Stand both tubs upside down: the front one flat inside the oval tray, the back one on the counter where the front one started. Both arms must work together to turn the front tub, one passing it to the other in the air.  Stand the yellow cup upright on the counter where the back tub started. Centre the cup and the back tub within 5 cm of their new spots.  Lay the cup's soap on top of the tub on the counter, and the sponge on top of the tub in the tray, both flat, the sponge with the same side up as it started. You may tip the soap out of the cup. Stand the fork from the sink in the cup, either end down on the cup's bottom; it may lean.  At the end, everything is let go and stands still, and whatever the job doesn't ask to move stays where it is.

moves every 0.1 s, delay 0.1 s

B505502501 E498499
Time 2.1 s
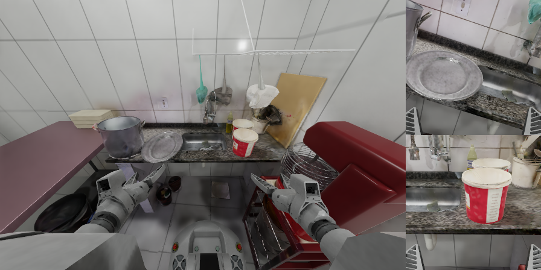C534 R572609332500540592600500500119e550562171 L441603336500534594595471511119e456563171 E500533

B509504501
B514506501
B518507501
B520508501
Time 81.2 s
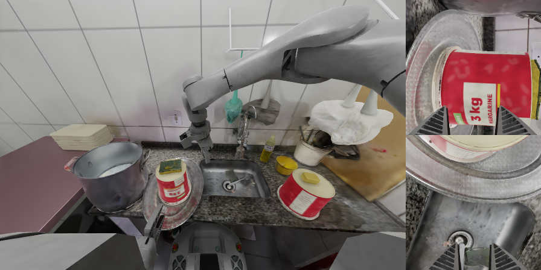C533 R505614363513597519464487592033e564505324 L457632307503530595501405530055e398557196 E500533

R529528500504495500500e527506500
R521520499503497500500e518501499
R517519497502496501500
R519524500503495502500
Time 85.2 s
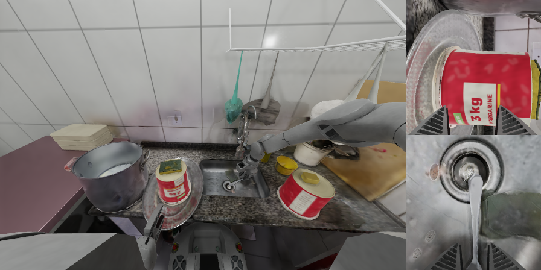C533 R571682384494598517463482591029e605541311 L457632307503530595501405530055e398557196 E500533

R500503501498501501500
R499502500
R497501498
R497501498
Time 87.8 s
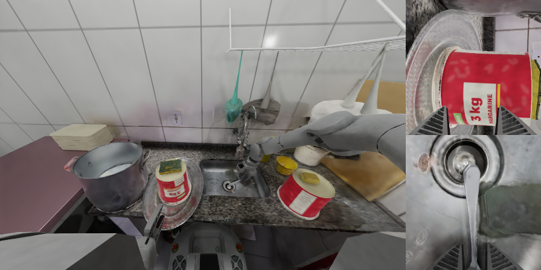C533 R573689387493599516466483592025e601549312 L457632307503530595501405530055e398557196 E500533

R500505500
R500505501
R499505501
R500505500
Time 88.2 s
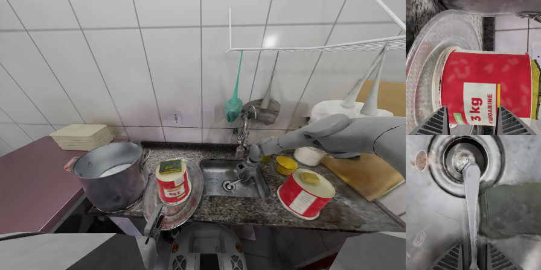C533 R573691387493599516466483592025e600550311 L457632307503530595501405530055e398557196 E500533

R500504500
R500503500
R499502500
R499502500
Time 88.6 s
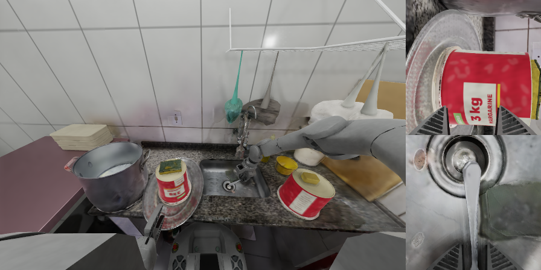C533 R573692387493599516466483592025e599552311 L457632307503530595501405530055e398557196 E500533

R500502500
R500502500
R500502500
hold
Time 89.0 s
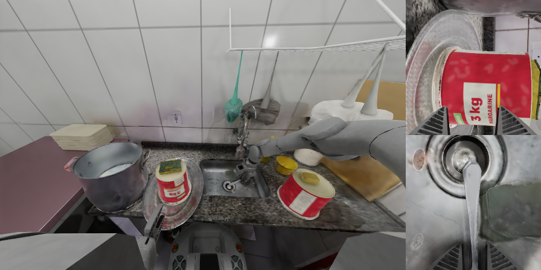C533 R573693387493599516466483592025e599552311 L457632307503530595501405530055e398557196 E500533

R500501500
R500500500
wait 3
R500501500500500500492
R500502500500500500492
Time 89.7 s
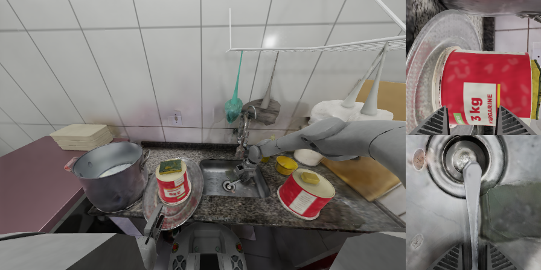C533 R573693387493599515466483592021e599553311 L457632307503530595501405530055e398557196 E500533

R500502500500500500492
R500502500
R500502501
R500502501
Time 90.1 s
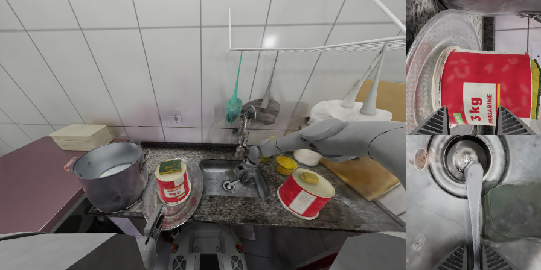C533 R573693387493599515466483592014e598553311 L457632307503530595501405530055e398557196 E500533

R501502501500500500486
R501502501500500500486
R501501500500500500492
R501501500500500500492
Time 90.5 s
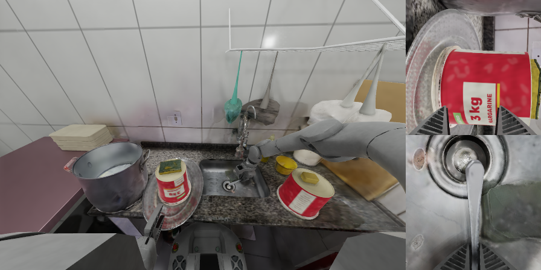C533 R572693387493599515466483592008e598553311 L457632307503530595501405530055e398557196 E500533

R501501500500500500492
R501493499
R502484498
R505478500
R506477502
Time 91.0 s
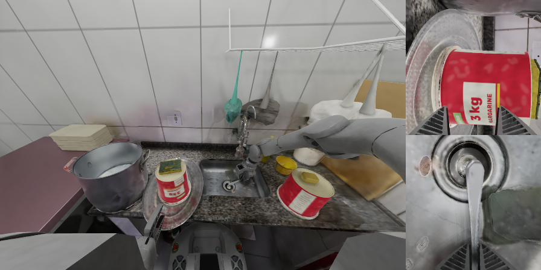C533 R571689386492599515465484592008e600550312 L457632307503530595501405530055e398557196 E500533

R505485502
R505494502
R505499501
R505500500
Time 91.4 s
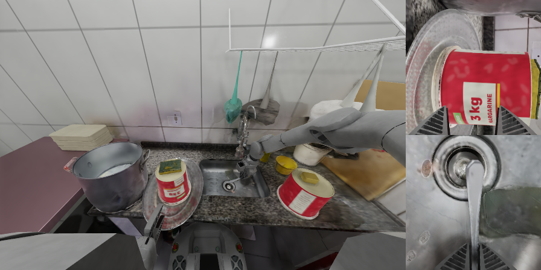C533 R571685386492599515466483592008e603546312 L457632307503530595501405530055e398557196 E500533

R505500500
R505500500
R503500501
R502500501
hold
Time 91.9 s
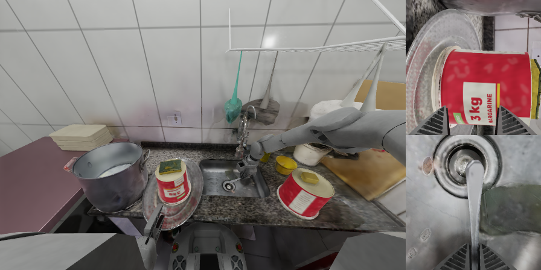C533 R572685386493599515466483592008e604545311 L457632307503530595501405530055e398557196 E500533

hold
R492494490501503503492
R482488480502507507492
R477485474502508510492
R485488483501506507492
R485488482501506507492
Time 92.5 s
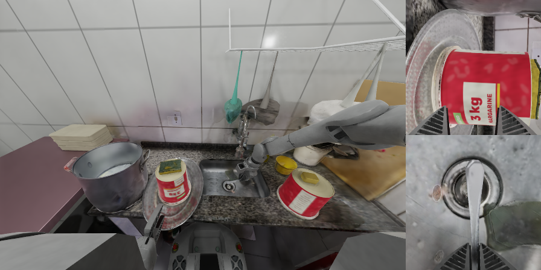C533 R566681379486597518474479594008e610540307 L457632307503530595501405530055e398557196 E500533

R479486479502508509492
R477484474501509510492
R485488483501506507492
R488480482502509508492e522497474
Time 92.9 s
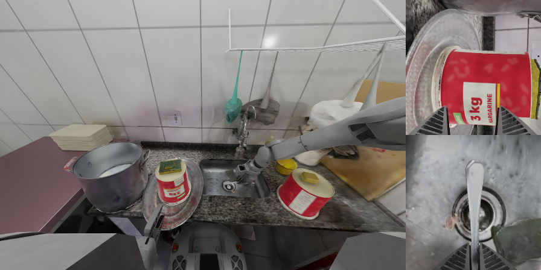C533 R559676370477595521486475596008e618537301 L457632307503530595501405530055e398557196 E500533

R487469477502515510492e528496462
R495458482503519508492
R506454491503520505492
R516451499503521503492
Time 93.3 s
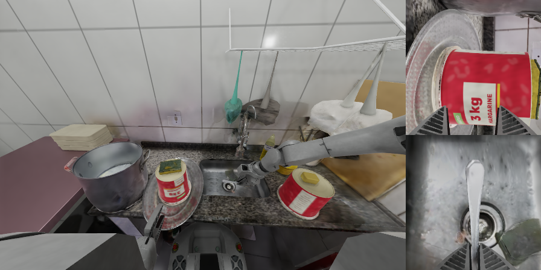C533 R557662362473591531512472595008e627534287 L457632307503530595501405530055e398557196 E500533

R523452503502521501492
R527451509502521499492
R529449513503520498492
R532451514502520497492
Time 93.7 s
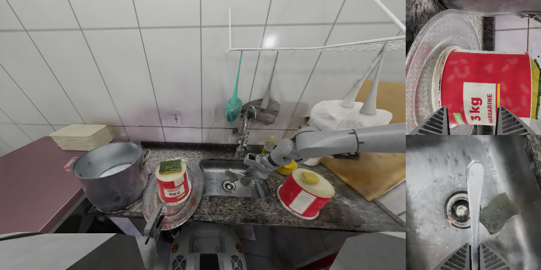C533 R567644364484591539539470587008e632530278 L457632307503530595501405530055e398557196 E500533

R534452515501520496492
R536453517501519495492
R537454517502519495492
R538455519502520495492
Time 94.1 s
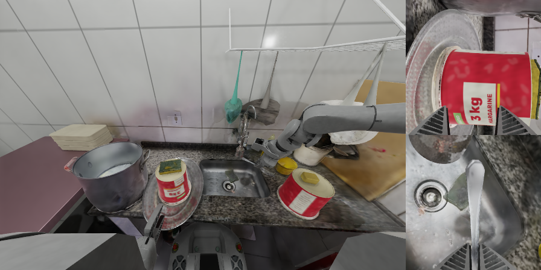C533 R582626369501591541560467573008e632525279 L457632307503530595501405530055e398557196 E500533

R538457519502520496492
R539460520503519496492
R539462520503519497492
R538466520504520498492
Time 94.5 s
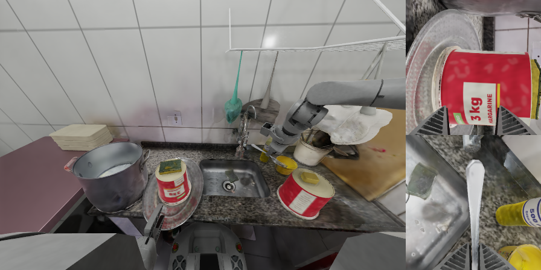C533 R597611375517590540576462552008e630520283 L457632307503530595501405530055e398557196 E500533

R537469521505520498492
R535477519506519499492
R533482519507518499492e498485501
R521489513505512500492e498484500
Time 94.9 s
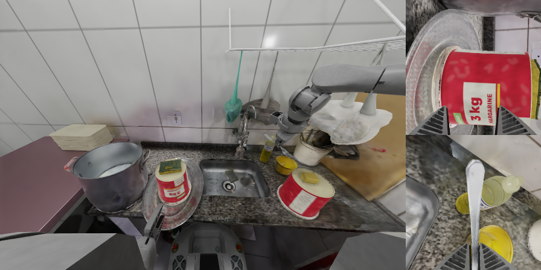C533 R610603380528587540586458531008e629516285 L457632307503530595501405530055e398557196 E500533

R520486518508512501492
R526491519509516502492
R531503517510518503492
R530512515511518503492
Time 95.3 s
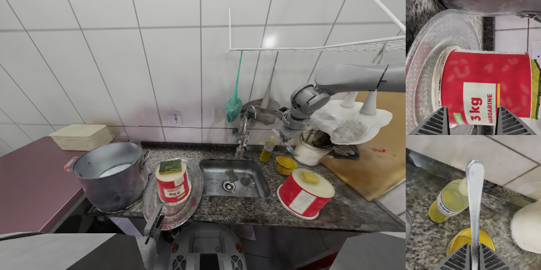C533 R622599388536583543591458505008e630514283 L457632307503530595501405530055e398557196 E500533

R529520512512517503492e505508489
R527523512513516504492e505507489
R522516518515515504492
R523518517514515504492
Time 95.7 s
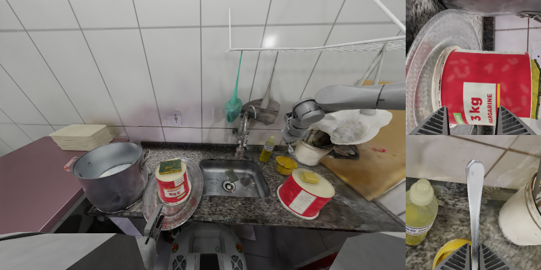C533 R633607394543576549591464477008e631519280 L457632307503530595501405530055e398557196 E500533

R524528510512515504492
R525531509512514504492
R517524505508510502492e499503504
R511528501506506501492e497500507
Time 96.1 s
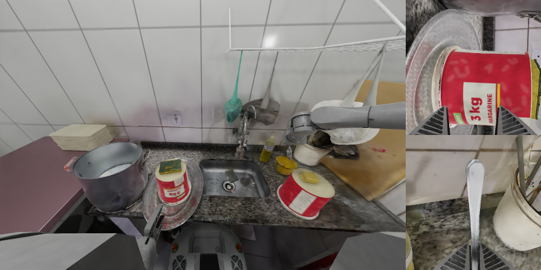C533 R642618397548571551586473456008e631524280 L457632307503530595501405530055e398557196 E500533

R506527507507505501492
R505523504505504501492
R501527498503502500492
R499526499503500499492
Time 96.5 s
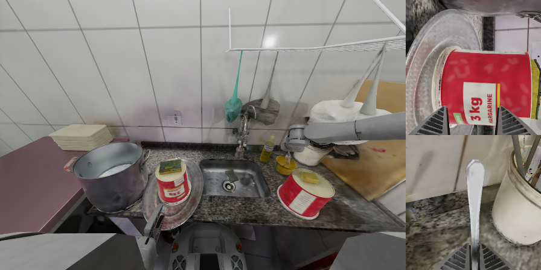C533 R644627398550567554584478450008e630526282 L457632307503530595501405530055e398557196 E500533

R498527497502500499492
R498522496502500499492
R498518497502500499492e497502507
R498514497502500500492e497500508
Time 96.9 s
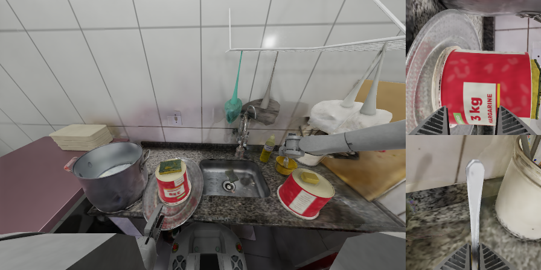C533 R644636397551565556584478450008e630529284 L457632307503530595501405530055e398557196 E500533

R498510499
R498508500502500500492
R499508498
R499507499
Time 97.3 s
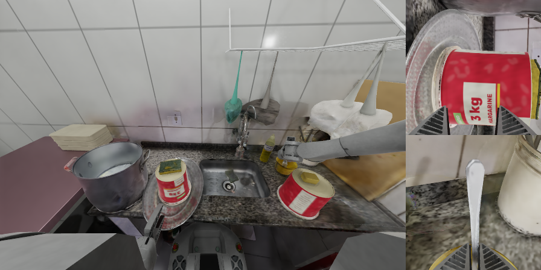C533 R643639396551564558584479450008e629530286 L457632307503530595501405530055e398557196 E500533

R500506500
R500506501
R499505501
R499504501e497498507
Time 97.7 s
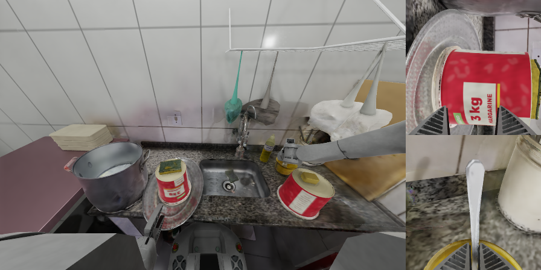C533 R643641396551564558584478450008e628531287 L457632307503530595501405530055e398557196 E500533

R499502501e497497506
R499498503
R499497503
R500499502
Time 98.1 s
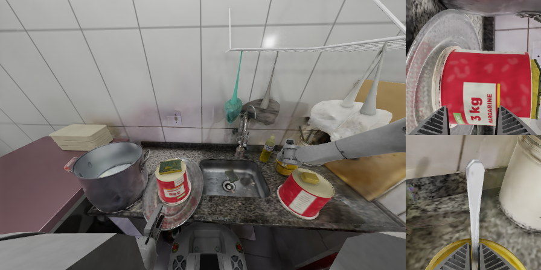C533 R643642396551564558584478450008e628530288 L457632307503530595501405530055e398557196 E500533

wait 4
R500500500500500500514
R499500500500500500510
R499500500500500500509
hold
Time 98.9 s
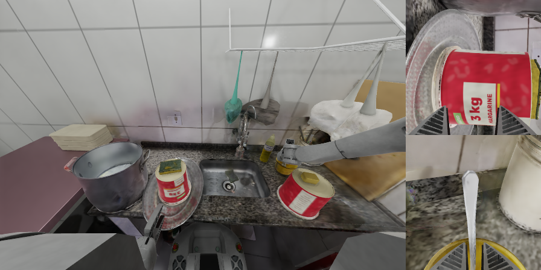C533 R643641396551563558584479449016e628530288 L457632307503530595501405530055e398557196 E500533

hold
hold
R493490493500500500505
R487480487500500500505
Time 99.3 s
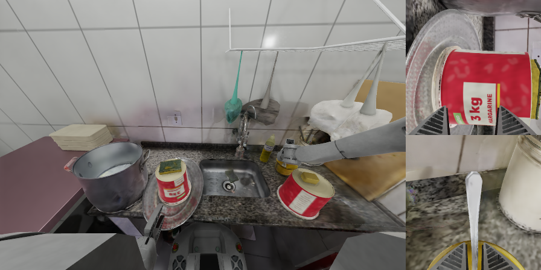C533 R642640395551564558584478449018e629529286 L457632307503530595501405530055e398557196 E500533

R479476487499498503515
R473476490497496506513
R469480495495495509526
R469485499495495510521
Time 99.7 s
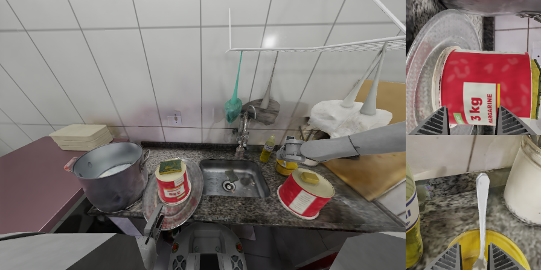C533 R632633390544570557587483454039e631524281 L457632307503530595501405530055e398557196 E500533

R473489500495495509512
R485494499497497505500
R488495500497497504520
R486498498497497505520
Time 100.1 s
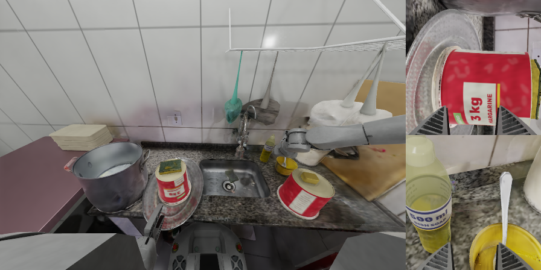C533 R623630390534576555591488460057e632521278 L457632307503530595501405530055e398557196 E500533

R488496500497498505512
R491497500498498504500
R493496502499498502500
R494497501499499502500
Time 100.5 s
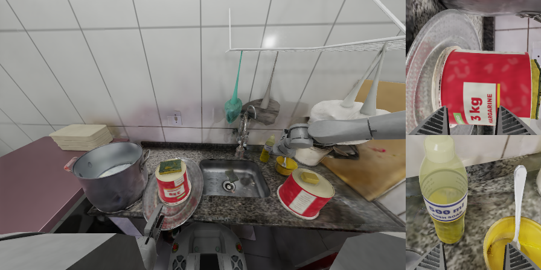C533 R619629390528580553592492463068e632520277 L457632307503530595501405530055e398557196 E500533

R494498500498499502500
R495497501
R496497502499499502500
R495498501
